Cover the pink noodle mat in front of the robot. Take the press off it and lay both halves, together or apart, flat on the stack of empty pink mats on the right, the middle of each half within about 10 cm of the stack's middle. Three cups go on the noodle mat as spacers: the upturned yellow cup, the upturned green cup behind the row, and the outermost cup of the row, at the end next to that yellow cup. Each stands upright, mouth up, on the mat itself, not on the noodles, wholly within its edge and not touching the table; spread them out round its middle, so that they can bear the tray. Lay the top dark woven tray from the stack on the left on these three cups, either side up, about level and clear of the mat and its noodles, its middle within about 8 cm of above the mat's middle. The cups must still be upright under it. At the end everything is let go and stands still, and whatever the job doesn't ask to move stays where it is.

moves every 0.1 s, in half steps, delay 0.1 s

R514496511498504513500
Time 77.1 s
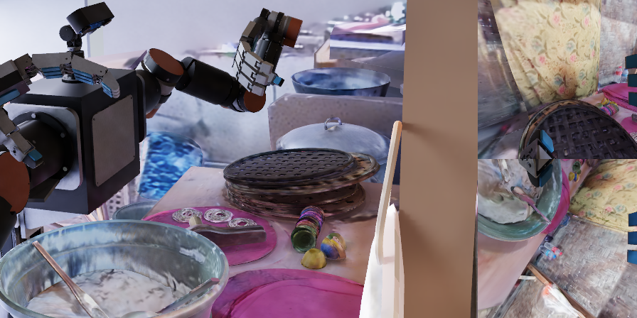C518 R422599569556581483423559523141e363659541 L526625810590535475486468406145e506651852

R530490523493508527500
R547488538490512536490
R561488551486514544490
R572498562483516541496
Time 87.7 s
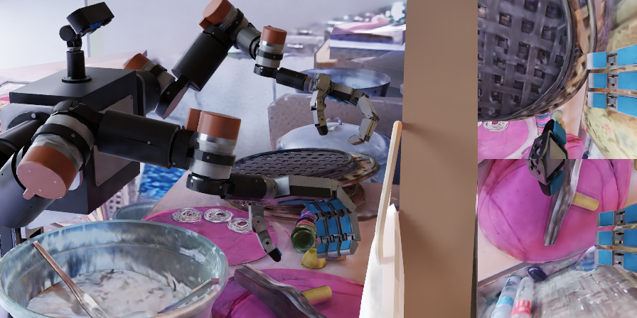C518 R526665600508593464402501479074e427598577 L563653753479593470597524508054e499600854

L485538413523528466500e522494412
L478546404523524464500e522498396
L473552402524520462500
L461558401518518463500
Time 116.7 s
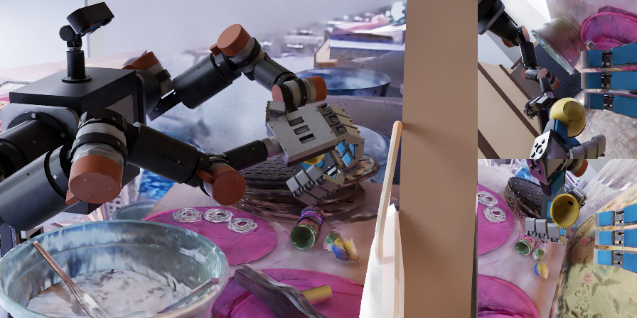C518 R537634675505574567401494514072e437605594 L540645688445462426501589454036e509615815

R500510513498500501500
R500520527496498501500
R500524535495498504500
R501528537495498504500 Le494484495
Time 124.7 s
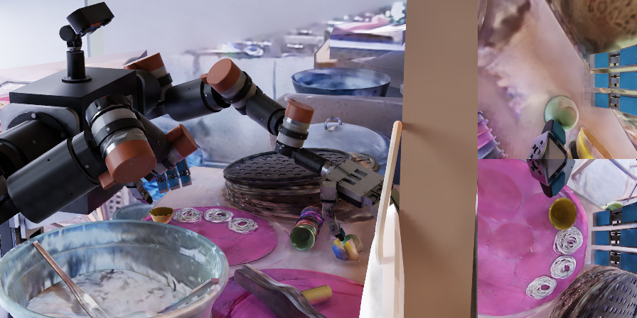C518 R446683727522597496447508416064e438605618 L570699696505598520598499479061e503634789

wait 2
L494502502503502495500
L489504505505504490500
L487506506505506490500
L487508504505506490500
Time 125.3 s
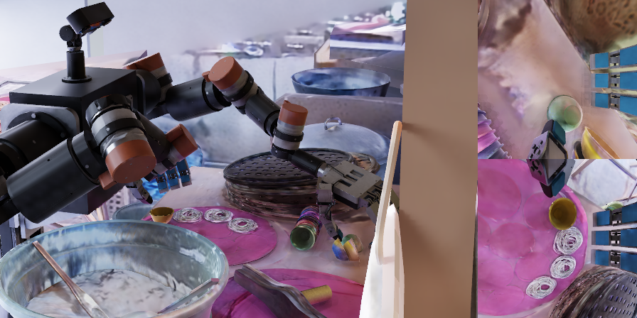C518 R446683727522597496447508416064e438605618 L569700696510597523597495477062e503634791

L490510503504504493496
L496512501
L502510499
L504508499
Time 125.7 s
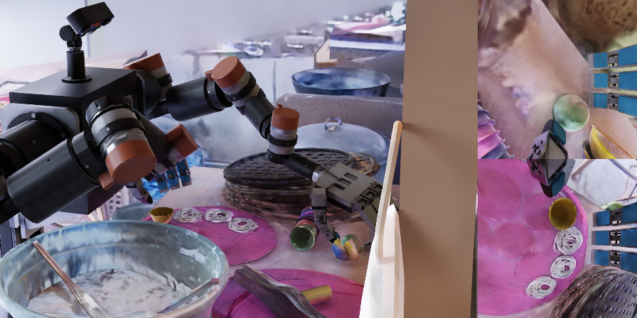C518 R446683727522597496447508416064e438605618 L567701697515596524596492474058e504635792

L504504501
Le496494493
L502500499500500500476e496492493
L502500499502500499476
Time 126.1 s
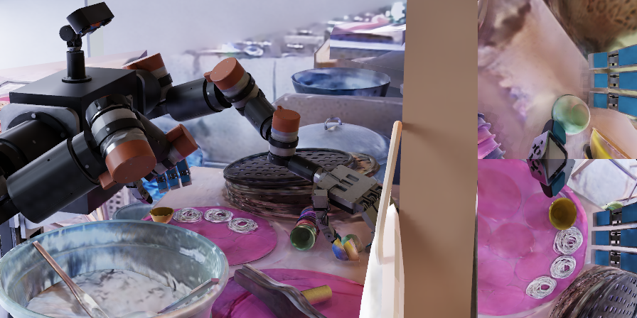C518 R446683727522597496447508416064e438605618 L568702697514596524596492474047e504635791

hold
hold
hold
hold
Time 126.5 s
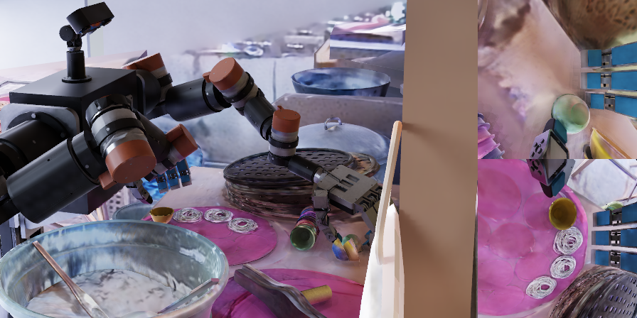C518 R446683727522597496447508416064e438605618 L568702697514596525596492474036e503635791

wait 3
L500498500
L500490500
L500484500
L498468501
L498454501
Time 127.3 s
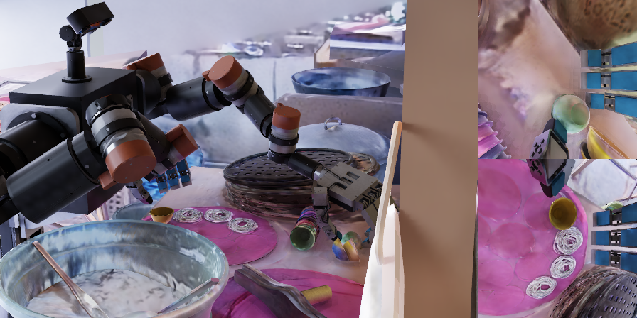C518 R446683727522597496447508416064e438605618 L568700697514596525596492474036e503632791

L500450500
L500450500
L500468500
L500484500
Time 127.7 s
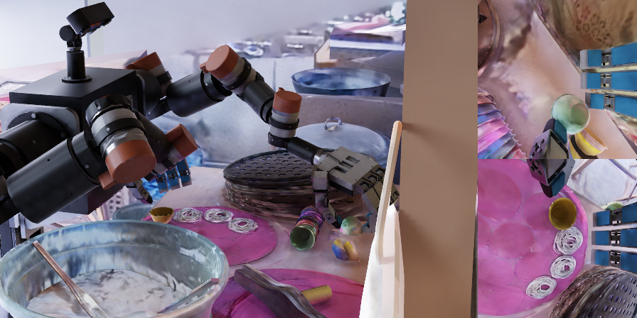C518 R446683727522597496447508416064e438605618 L568690697514596525596492474036e503625791

L500494500
hold
hold
hold
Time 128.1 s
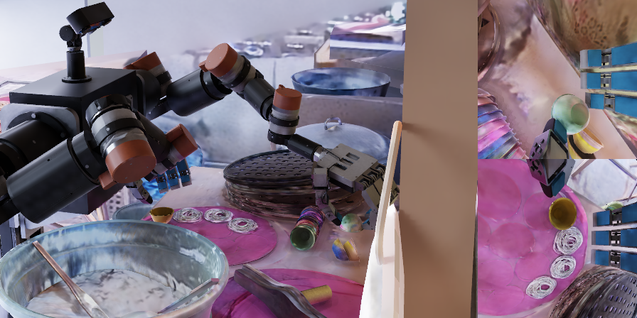C518 R446683727522597496447508416064e438605618 L568689697514596525596492474036e503623792

hold
R526480495509508504500 L493488504492492509500
R552458491517514508500 L485476506482486518500
R571440487522518510500 L479466506476482526500
R589428482528524511500 L473460508474476531500
R594424479528526511500 L472460504472476531500
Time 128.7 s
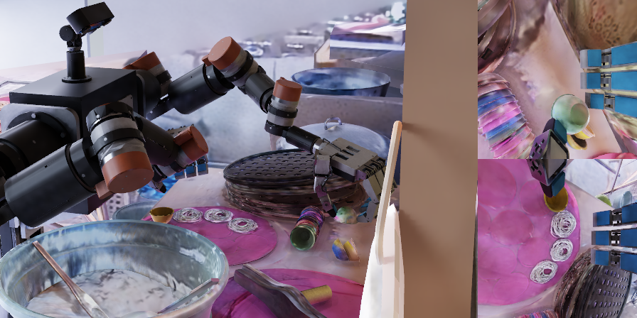C518 R458672725516598508437516424064e439607610 L564683698496599511599505487036e504620796

R589424478526524511500 L471462500470476534500e496458514
R591422477528524509500 L471462500470476534500e490452507
R591424477528524509500 L473462502474478531500
R590424474528522509500e497494488 L474466497470478534500
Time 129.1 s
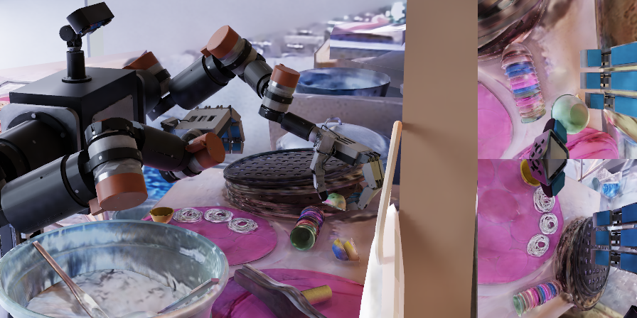C518 R476657721512596524424524440064e440611601 L558676698473596488596527500035e504613799

R590424474527522507500e497488497 L475466493468480534500e495472512
R590428472523524506500 L475468493470482534500e490466509
R587426468524522505500 L481468493472482531500
R587426464524520505500 L480470489470484534500
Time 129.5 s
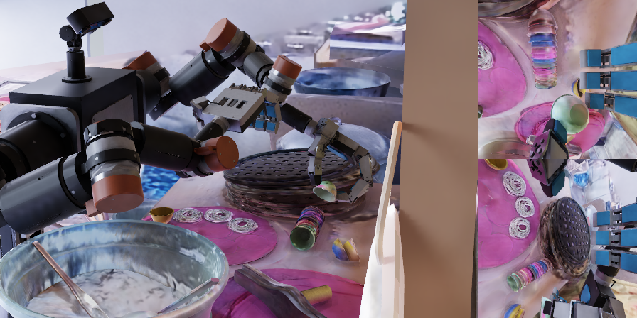C518 R498638714513589543412530463064e440611599 L551668697451576458583556505035e504608803

R589430461523522506500e500492506 L480470489469484536500e498486513
R586434454522522504500e498490507 L482470489469484536500e494478508
R587440447521522506500 L484468488470484534500
R583462434520524513500 L484470488469484536500
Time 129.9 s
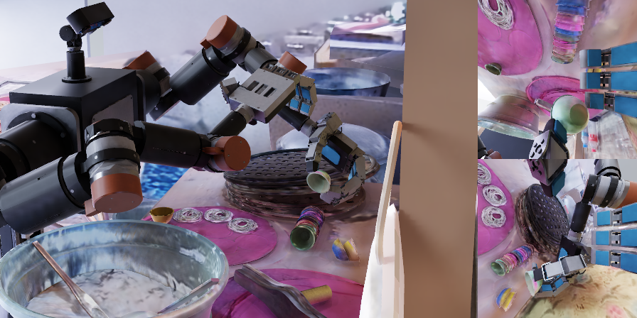C518 R518622705517581556406531484064e440611598 L547661694441548435564577498035e504607806

R577476421519524515500 L482472489469484536500
R563508415515522523500e493494475 L484474488469484536500e492482502
R551536410515522529500e492490471 L484474488469484536500e489476499
R533558420511518532500 L488476493472484533500
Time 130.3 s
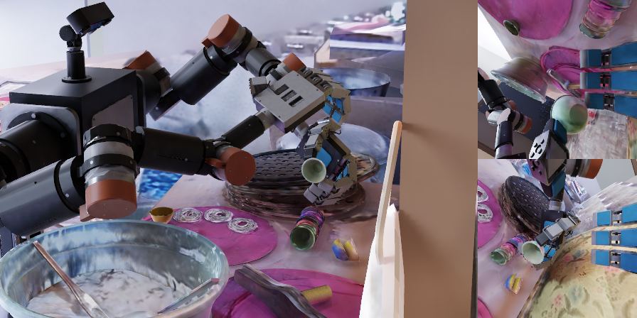C518 R532620690516576563402519502064e439612595 L543655691441515421542589485035e505607809

R518570434510512535500 L485476492471484536500
R509550458505508526500 L488478493469484536500
R501530477502504514500e496482499 L488478493469484536500e491482496
R501514489e497476511 L488480493471486536500e487472491
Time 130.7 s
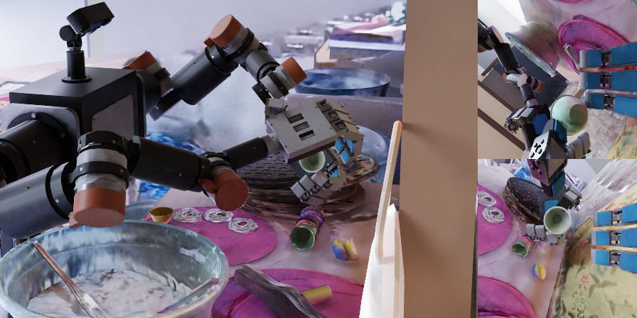C518 R537632676506574567401496513064e438613588 L541649689453480414520592467035e506608811

R501504498 L491482496474488531500
L493486498481490522500
L495492497487494514500e491484492
L496496499493498506500e489484491
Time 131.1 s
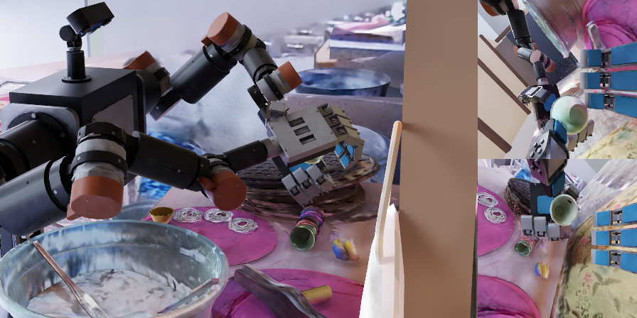C518 R537634674505573568401493514064e437610589 L539645688471452418502586449035e504605810

Re498488509
Re498488509
hold
hold
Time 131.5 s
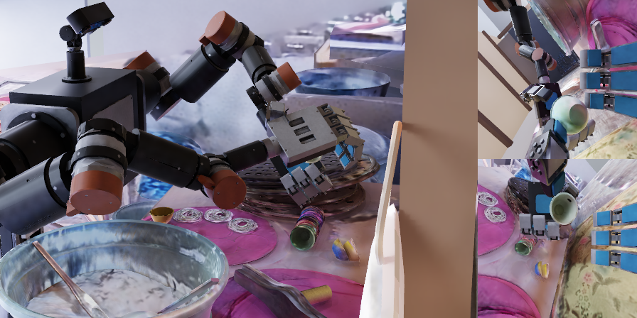C518 R537634674505574567401493514064e437609590 L538644688472450418501585448035e503603809

hold
hold
hold
hold
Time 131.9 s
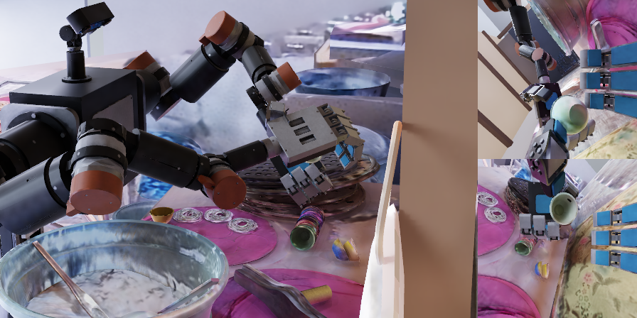C518 R537634674505574568401493514064e437609590 L538644688472450418501585448035e503603809

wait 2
R500510515498502499500
R500518529
R497524540496502499500
R496528545493502498500e510494549 Le491486492
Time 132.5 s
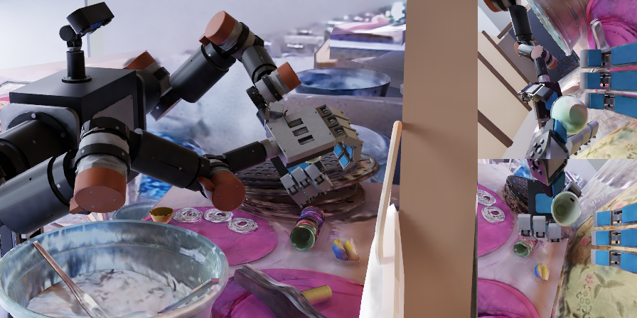C518 R537636678506575566401495515065e438609594 L538644688472450418501585448035e503603809

R498524536e507492544 Le489484491
R500522527
R503514518498500501495
R505508511498500501495
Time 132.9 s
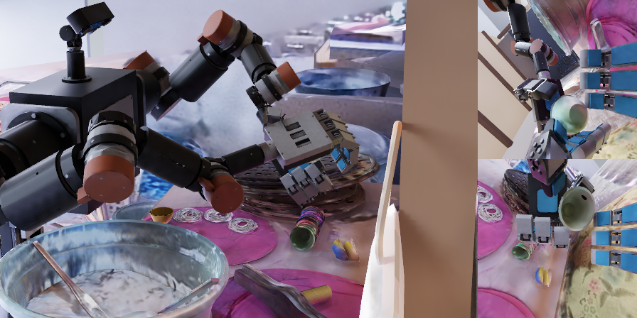C518 R537641685507576564401496516065e440609602 L538644688472450418501585448035e502601808

R505504503500500500487
R506502498500500500490
R506500498e500490515
Re498488515
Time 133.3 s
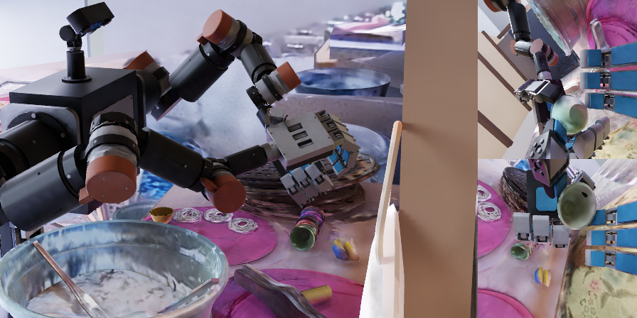C518 R538641686507576564401496516048e441610603 L538644688472450418501585448035e502601808

R500500500498500499481
R500500500500500500481
hold
hold
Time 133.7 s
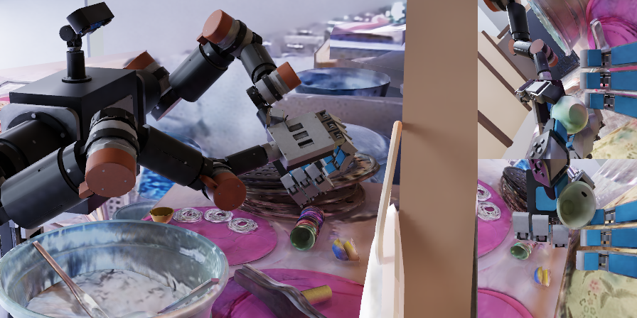C518 R538641686507577564401496516032e440608605 L538644688472450418501585448035e502601808

hold
hold
hold
L500500500500500500529
L500500500500500500529
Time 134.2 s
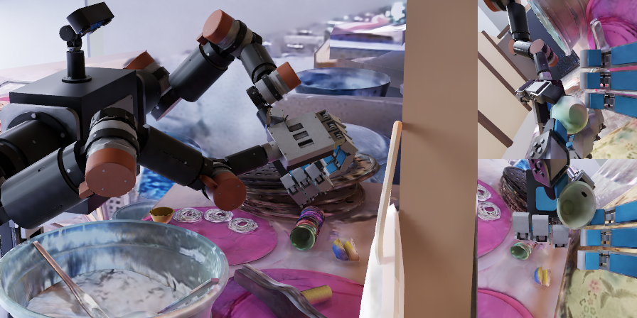C518 R538641686507577564401496516033e440608605 L538644688472450418501585448042e502601808

L500500500500500500512
hold
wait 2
R501498496 L502500506
R500494492 L501502510
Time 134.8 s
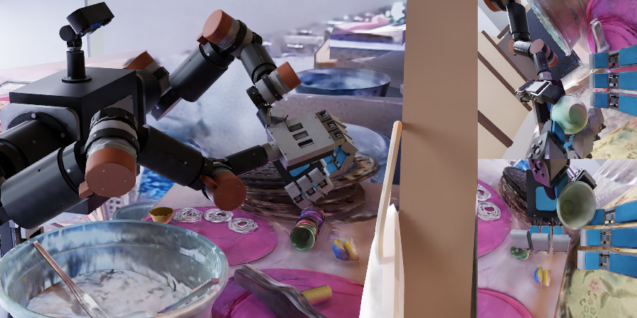C518 R538641686507576564401496516033e440608604 L538644688472450418501585448059e502601808

R498484480 L500502521503500495500e492480509
R497476470 L498500528504502491500e489472514
R475480470494496502500 L494488535508508477500
R452486472488492503500 L490476543515512464500
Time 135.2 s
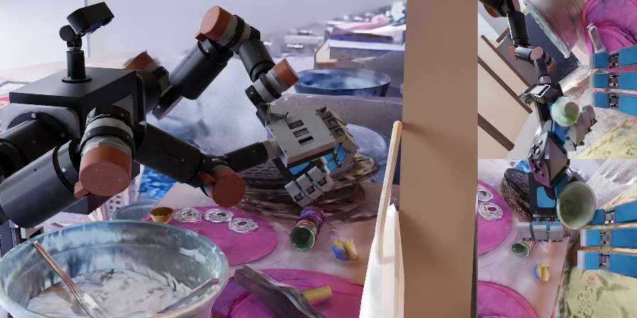C518 R538639682507577564401496516033e439606601 L538645692470452418503586449060e501598810

R427498480480484504500 L490470551515514458496
R405512490476478505500 L491468555514518456500
R401524502474474503500 L491476563514522456500
R401534512473470500500 L494482573513522459500
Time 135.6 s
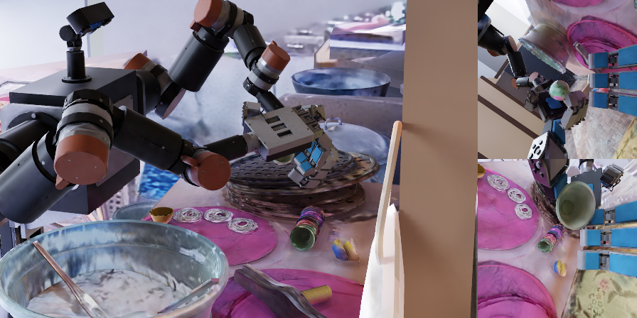C518 R519641678495586550400493502033e431596591 L535639705445478419527586458058e496588820

R409542518470466496500 L495488581515524458496
R419548522469464494500 L498492586513526461495
R432550524468464491500e498496509 L498498592514528463500
R441552528466464489500e503490530 L498502601513528461500
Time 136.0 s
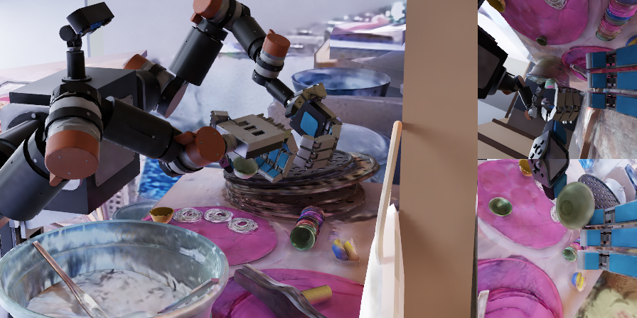C518 R500651683487596526403493477033e427592589 L534637723427508432546579460051e493585837

R459558531465464487500 L500506606513526461494
R474560533464464483500 L497508605512526461493
R494570537467468480500 L497508605509524460500
R512578542470470475500 L496510607509524460500
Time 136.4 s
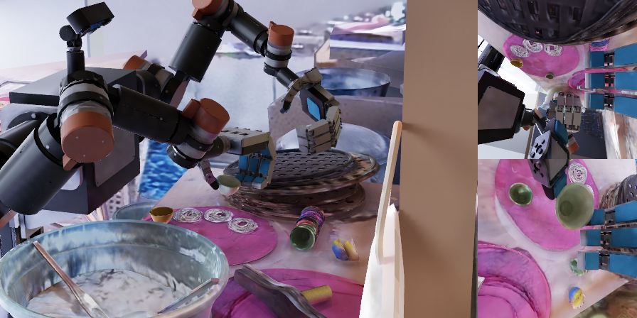C518 R492663690495600497412494453033e430591601 L532639746421539452560567456043e489587855

R532584545478476475500 L495512604507522458494
R549586546484482473500 L493516604505522455494
R554576541491492478500 L491516596504522457500
R556564536497498482500e533584526 L492516592502520456500
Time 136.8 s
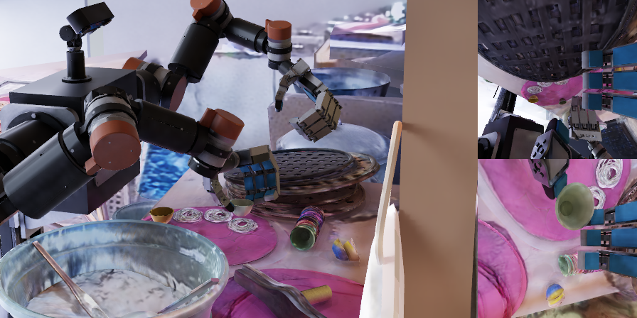C518 R501681699517597482420503440033e438602616 L530643769432567469570547447037e483596874

R540544524497498488500e523564514 L490520586501518454494
R521526515500500494500 L488520581499518454494
R510512505 L487522570499516454500e464554546
L489522562499516452500e465546537
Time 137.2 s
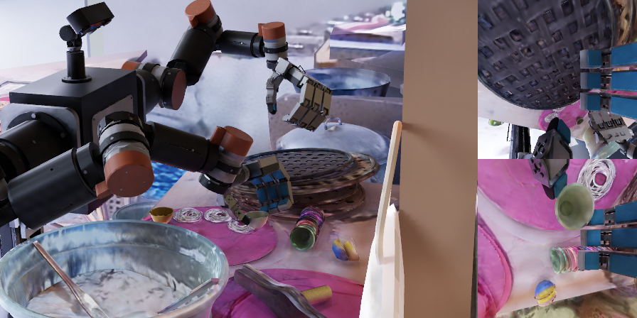C518 R508689703526595481421509439033e442614619 L528648786453586479574525437030e476609887

L487522556499516454500
L489522549499516454500
L490522545501516454500
L490524543499514454500
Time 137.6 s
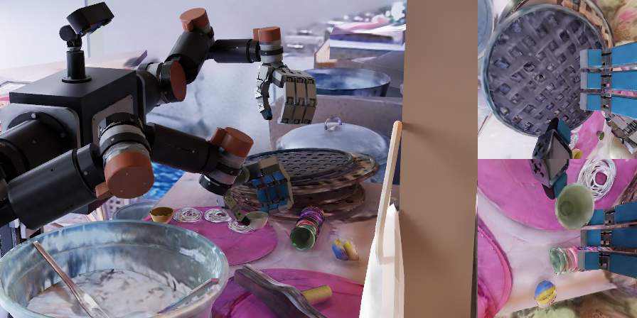C518 R509689703526595481421509439033e442614619 L525655800490598484568495427030e468618894

L489522541498512457500
L488522539498512457500
L487524539498510457500
L486522537498508459500
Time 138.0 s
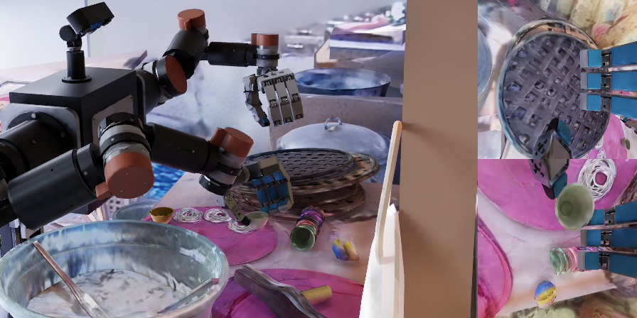C518 R509689703526595481421509439033e442614619 L523660809525595482554471421030e462619896

L488518531499508467500
L490514524499506475500
L495506512499502488500
hold
